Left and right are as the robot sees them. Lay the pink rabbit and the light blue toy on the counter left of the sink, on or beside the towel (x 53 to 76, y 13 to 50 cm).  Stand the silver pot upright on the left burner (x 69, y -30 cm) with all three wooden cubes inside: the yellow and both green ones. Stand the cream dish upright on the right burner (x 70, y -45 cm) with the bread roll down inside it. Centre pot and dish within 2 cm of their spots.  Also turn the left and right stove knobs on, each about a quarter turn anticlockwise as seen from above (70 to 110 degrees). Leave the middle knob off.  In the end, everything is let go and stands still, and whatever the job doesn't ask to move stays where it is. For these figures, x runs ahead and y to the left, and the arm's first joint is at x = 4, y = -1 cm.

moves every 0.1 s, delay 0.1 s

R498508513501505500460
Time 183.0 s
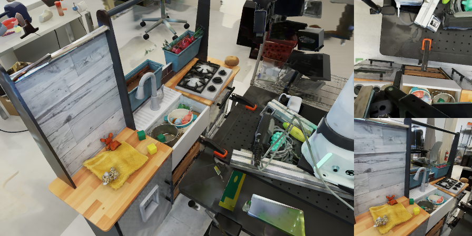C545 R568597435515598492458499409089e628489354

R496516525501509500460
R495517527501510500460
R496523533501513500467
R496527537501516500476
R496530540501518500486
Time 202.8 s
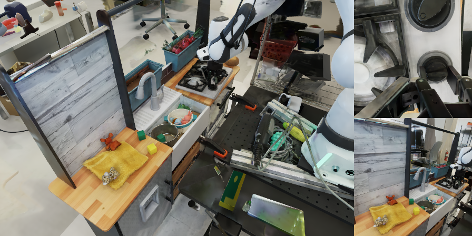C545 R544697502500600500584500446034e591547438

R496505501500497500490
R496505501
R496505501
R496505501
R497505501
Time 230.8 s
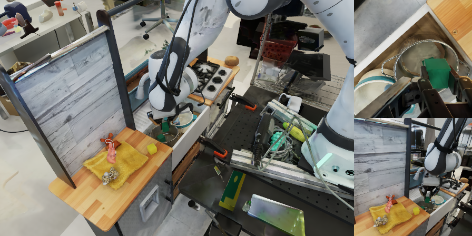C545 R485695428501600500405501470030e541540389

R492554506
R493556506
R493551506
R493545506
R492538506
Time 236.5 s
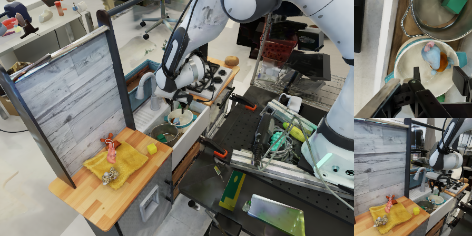C545 R498698456501600500407501536049e544544399

R492538507
R494537505
R495533504
R495529503
R494527503
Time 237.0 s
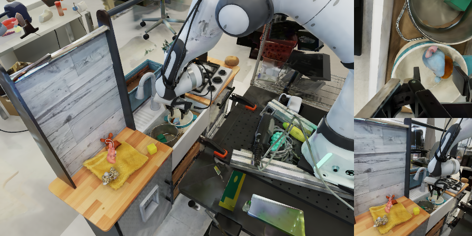C545 R499707456503600500407503537049e542552400

R493525504500501503500
R492524504500501503500
R493523503500501503500
R494522502500501503500
R494522502500501504500
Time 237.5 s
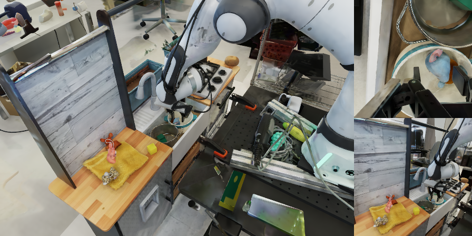C545 R499712456503600500407503537049e541556400

R494521502500501504500
R494518502500501503500
R493515503500501503500
R492513503499501503500
R492512503499501503500
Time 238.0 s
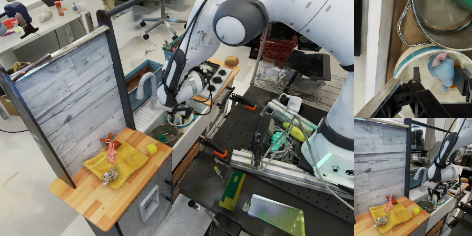C545 R499714456503600501407502537049e541558401

R493512502499501503500
R495511502
R497509502
R498505502
R499501501
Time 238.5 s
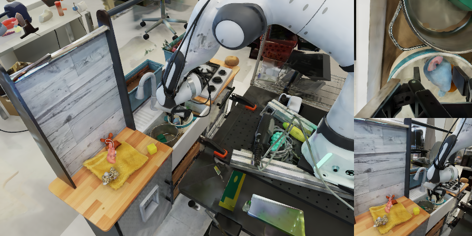C545 R498717456501600500408501539049e542560402

hold
R500497499
R500497499
R501498498
R501498499
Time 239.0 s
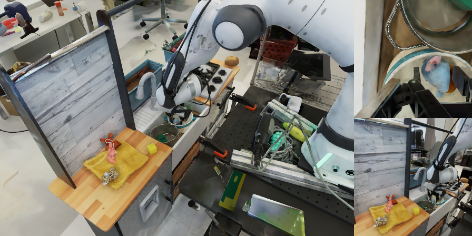C545 R498717457500600500407500538049e542561402

R501498499
R501498499
R501498499
R501498499
R501498499500500500460
R501498499500500500460
R501498499500500500460
R501498499500500500465
R504485497500500500474
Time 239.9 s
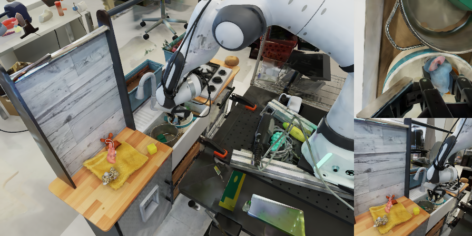C545 R497717457500600500407500538022e542560402

R506473494500500500478
R505456494500500500478
R504443494500500500478
R503435493
R504432492
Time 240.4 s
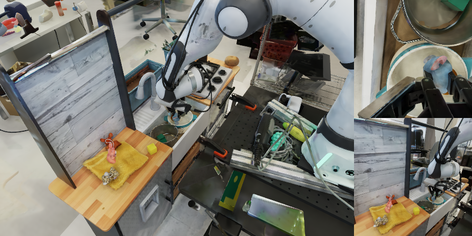C545 R497702457498600501407498538022e543548400

R503439486
R500447481498500497490
R499462479499492497490
R498474481499484496490
R498483482500478496490
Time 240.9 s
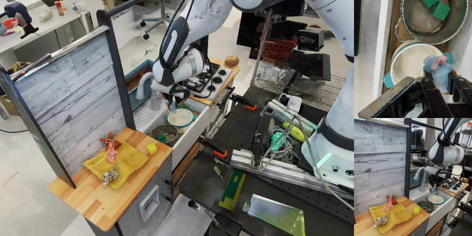C545 R494685451498600500404498529022e546534395

R498488484500475496490
R495491483500473497490
R492492481500472498490
R489494479500472498490
R488495478500472499490
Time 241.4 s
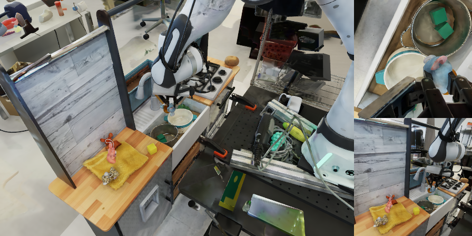C545 R491683443499600500400499495022e547531392

R487496478500473499490
R487497478501473499490
R486497478501472499490
R485497477502472499490
R484498476502472500490
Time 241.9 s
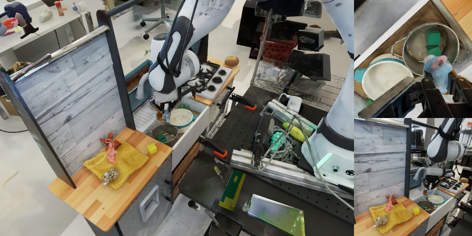C545 R486682434500600498407499464022e547530391

R483498476502472500490
R483498477502473500490
R484498479502473499490
R483498481502473499490
R483499482502472500490
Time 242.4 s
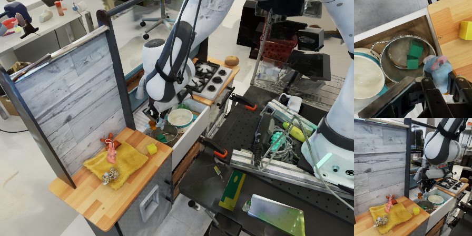C545 R479682421500600498428499431022e546529388

R481499483502472500490
R480499485502473500490
R479500486502473500490
R479501487502473499490
R479502488502473499490
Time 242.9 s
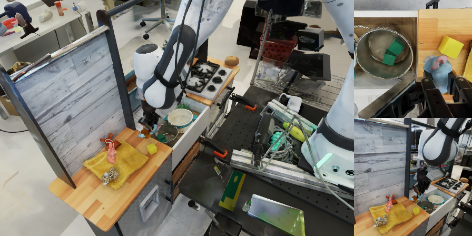C545 R473681412499600498457498410022e545529387

R479503489502473499490
R479505490502473498490
R479506491502473498490
R478508492502473498490
R476509492501473498490
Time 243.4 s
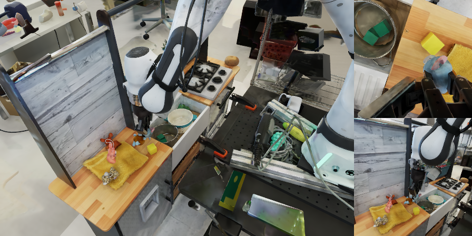C545 R468680405498600499488499401022e545530386

R474510492501473498490
R472510492501473498490
R472512493501473498490
R473513494501473499490
R476517496502476499490
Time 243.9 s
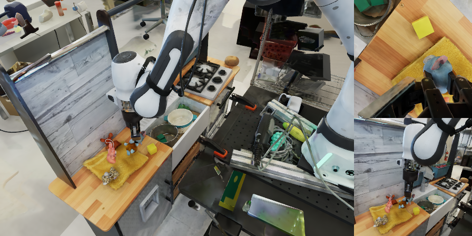C545 R459680397499600498527499404022e543534386

R479520499502480499490
R484520503502486498490
R488521505501492498490
R491521507501496498490
R493521508
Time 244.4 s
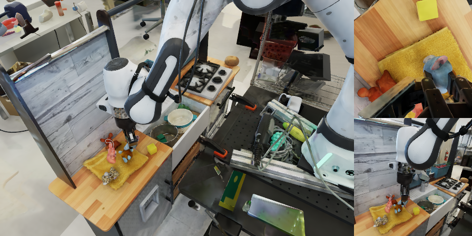C545 R455683395499600498541499409022e541538386

R495520508
R495520508
R495519508
R495516508
R495514508
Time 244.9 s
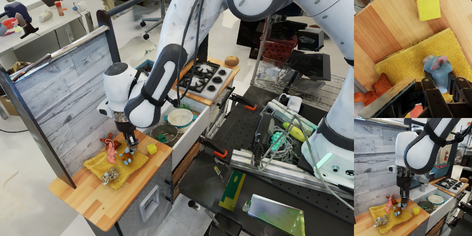C545 R456687394500600498542498409022e540541386

R494511508
R494510508
R495509508
R495509508
R496509507
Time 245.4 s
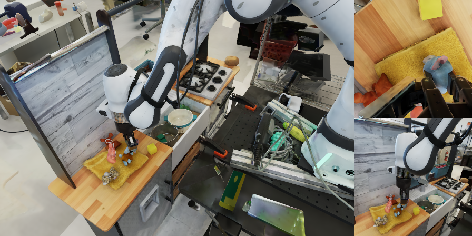C545 R455688395500600499543499410022e539543387

R498507506
R499504504
R500501503
hold
hold
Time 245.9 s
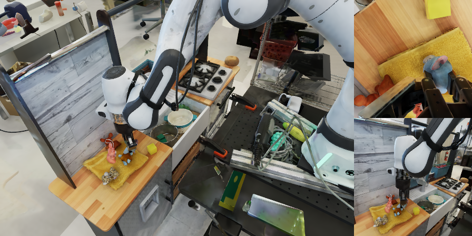C545 R454690396500600499542499409022e538545387

hold
hold
hold
hold
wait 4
R501499499501500500533
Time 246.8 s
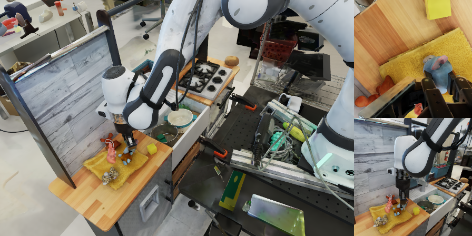C545 R454690397500600499541499409022e538545387

R501499499501500500533
R501499499500500500532
R501499499500500500524
R503485499500500500514
R505471499500500501506
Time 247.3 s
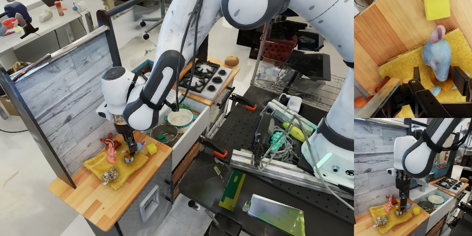C545 R454690396501600500542500409055e539543387

R513462503500498500500
R521456506500495500500
R533473510499493500494
R540490512499490499494
R540503511498490500495
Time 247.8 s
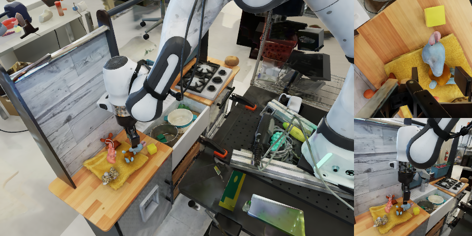C545 R460681399501600502545501411049e542536387

R533509508498490501500
R521506503498492502500
R515502501498493502500
R511499501498494503500
R510498501499494503500
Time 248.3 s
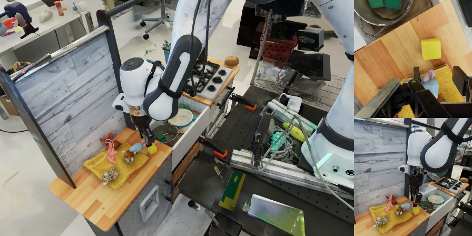C545 R470686402502600501551499414048e544534391

R509497502499495503500
R509497503499495502500
R508497503499495502500
R507497503499495502500
R507497504499495503500
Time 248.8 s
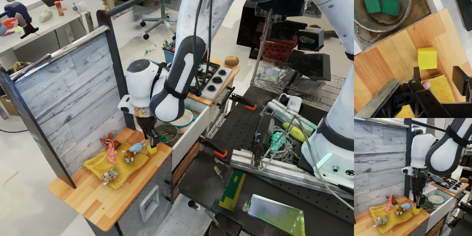C545 R474688402503600500553499415048e545533392

R504496503499496503500
R502494503499496503500
R500493502499497502500
R498492502499497502500
R498493501499497502500
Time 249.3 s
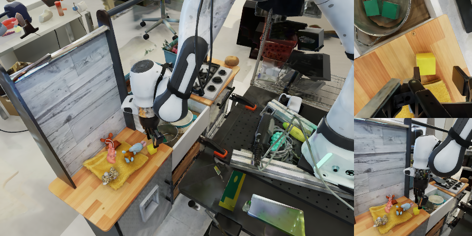C545 R475688403502600500554499416048e546533392

R498493501499497502500
R499494500499498502500
R499496499
R499498498
R499500498
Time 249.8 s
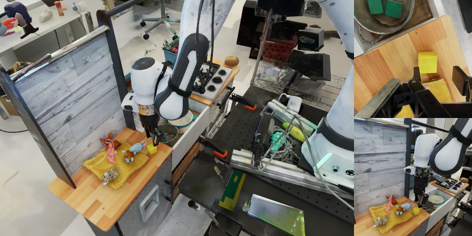C545 R475686404500600500556500417048e546532393

R499501498
hold
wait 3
R493512503500496500500
R487523507500492500500
R487531507500493500500
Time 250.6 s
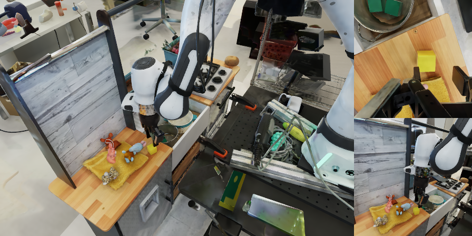C545 R475687403500600500559500419048e546533393

R489538506500495500500
R492538505
R493535504
R493531505
R493528506
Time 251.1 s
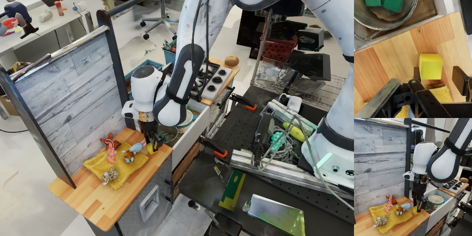C545 R474697403500600498561498421048e543540395

R493521507502499500460
R494515507502499500460
R495510507503499500460
R495508506503499500465
R501493506502499500471
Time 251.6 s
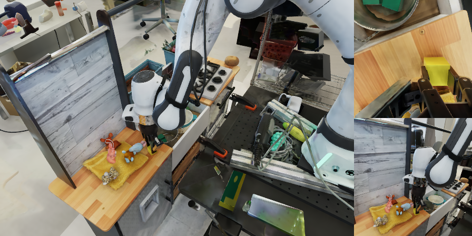C545 R473699403500600498561498421029e543542396

R506478506502499500471
R512476520502498500471
R518476533502497500490
R520481539502496499490
R522490543501496499490
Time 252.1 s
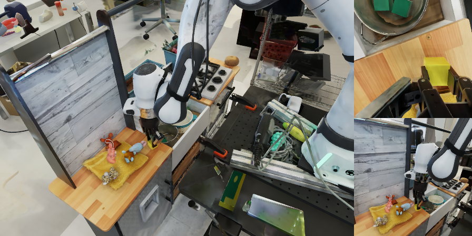C545 R475693411499600499562500422029e545539398

R522496543501496498490
R521500542500495498490
R516501528500496498490
R515502527500496498490
R514503526500496498490
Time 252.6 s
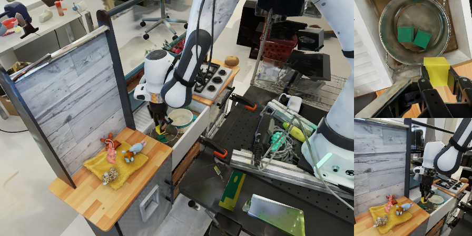C545 R482692427498600499565501424029e551538406

R514503527500496498490
R513504526500497498490
R510504521500497498490
R508504517500497497490
R505505513500498497490
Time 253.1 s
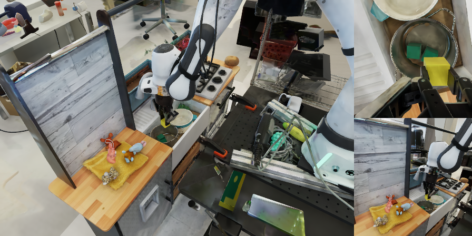C545 R487692436498600499567501425029e555538410

R504505512500498497490
R503505511500498498490
R503505511
R503506511
R503506512501498498490
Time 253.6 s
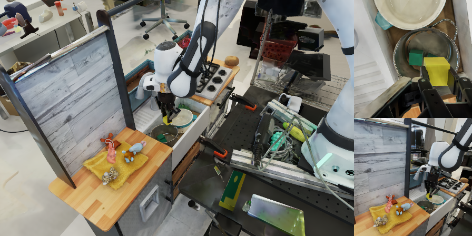C545 R489692439498600499567501426029e556538412

R502506510501498498490
R500506507
R499506505
R499506504
R499506504
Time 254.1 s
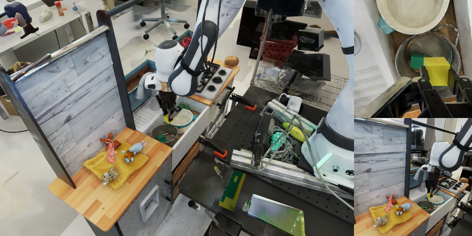C545 R489692440499600500568501427029e556538413

R499506504
R499506503
R499504502
R499502501
hold
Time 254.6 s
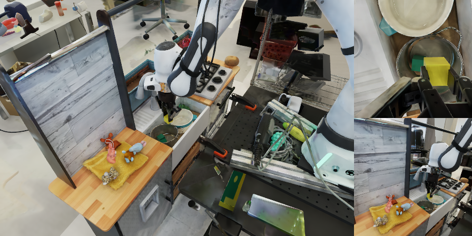C545 R489694441500600500569500427029e556539413

hold
R501498499
R501499498
R501499498
R501499498
R501499498
R501499498
R501499499
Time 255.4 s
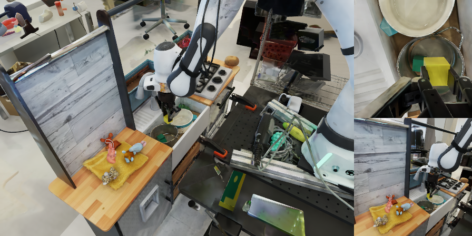C545 R488694442500600500569500427029e556540413

R501499499
R501499499
R498510501500505500490
R495521502500510500490
R495533502500512500490
R494543503500512500490
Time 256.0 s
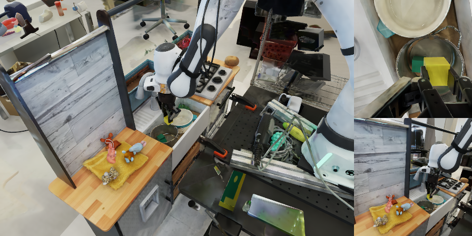C545 R489696441501600499563499423029e555543414

R494548504500508501490
R493549505501505502490
R492544506501503502490
R492538507502502502490
R492532507502501502490
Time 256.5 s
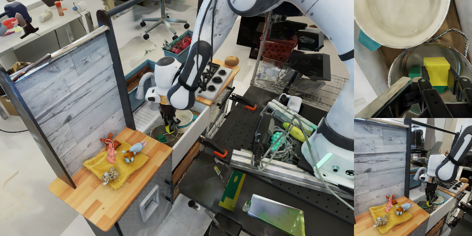C545 R490712440502600498558497419029e552554414

R491529508502501502490
R492521507502501502490
R492515507502501503490
R493509507502501503514
R494506506501501502513
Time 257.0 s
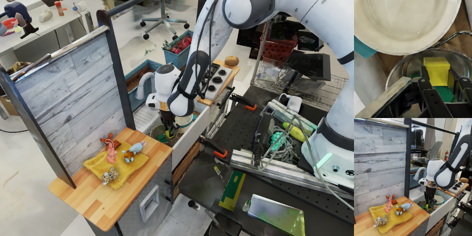C545 R490717440502600499558498419033e550559414

R496505505501501502513
R498505504501501502507
R502493501
R505482498
R505464497
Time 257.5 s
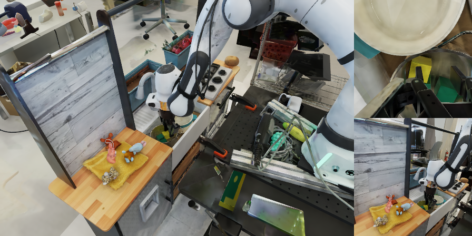C545 R489716440500600499557499418043e551556414

R506448497
R505446491500503499500
R505449483498506497500
R504467468495512493488
R501482458493517491488
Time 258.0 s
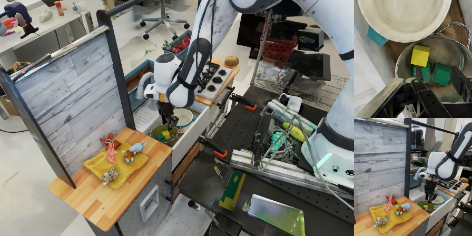C545 R488702437502600498551497414035e551548411

R500495453493520490491
R499502453493520490500
R501502469495514492500
R501508483497508495500
R501515493498504498500
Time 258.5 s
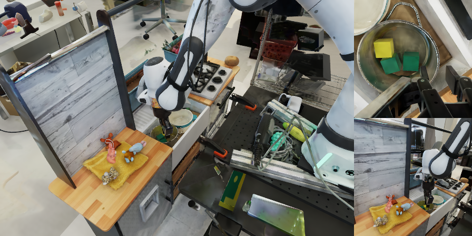C545 R488702423511599491534488407031e548546407

R504521497499503499500
R505524497
R503520499
R500518501
R497515502
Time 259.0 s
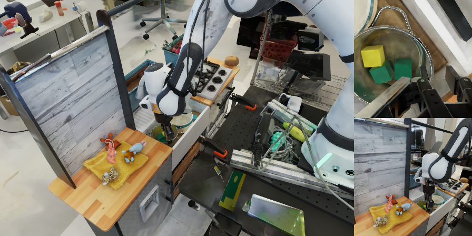C545 R490708421513599489532486406031e547549407

R496514502
R497513502
R498514502
R499514501
R499513501
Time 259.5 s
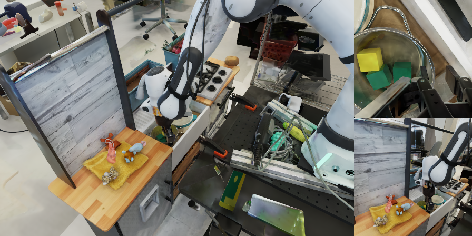C545 R491712421512599489532486406031e546552407

R498510502
R497507503
R496505503
R496504503
R497504502
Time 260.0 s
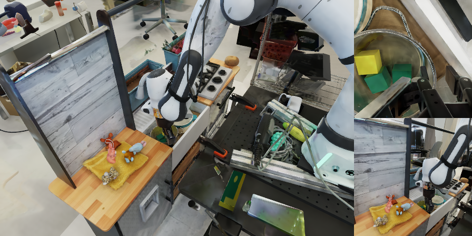C545 R491713421512599490532486406031e546554407

R498503501
R499502500
hold
hold
hold
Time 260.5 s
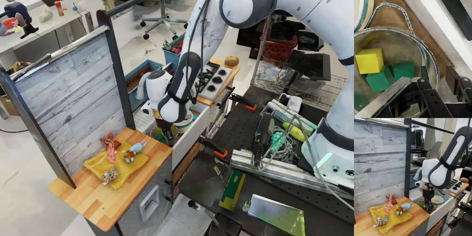C545 R490714421511599490532487406031e545554407

hold
R501499500499499500470
R501499500499499500470
R501499500499499500473
R501499500499499500483
R504489498499499500492
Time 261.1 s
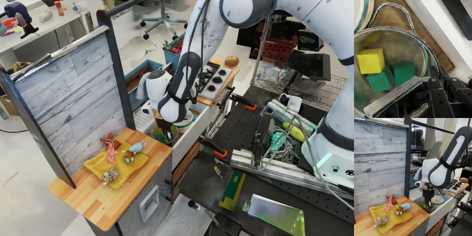C545 R490714421511599490532487406007e546553406

R508479496499499500493
R509468495499500500494
R510459495
R508445495500500501494
R508434495
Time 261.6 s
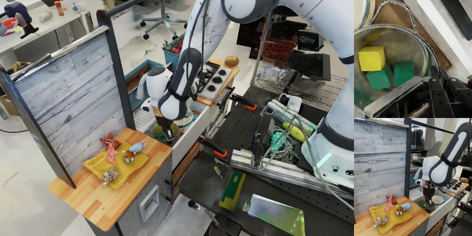C545 R490708422511599491532488406007e547548406

R509426494501500501494
R510421494501500502493
R516422504502500502493
R519424515502500503493
R526442527502500502493
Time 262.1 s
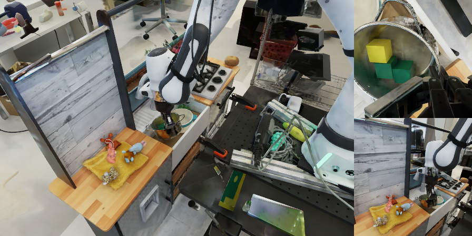C545 R490684425506600494532492406007e554531405

R533461533501500501494
R536477535501499501494
R528487524
R525491525
R523491528502499501494
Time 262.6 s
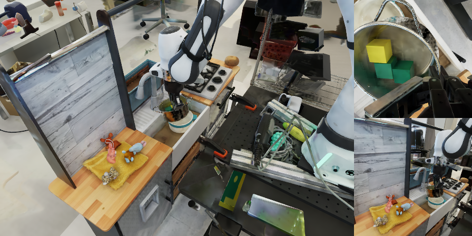C545 R500679438505600495531493405007e562524408

R524490534502499502494
R520490528502498502494
R521490531502498502494
R521490533503498502494
R523491537503498502494
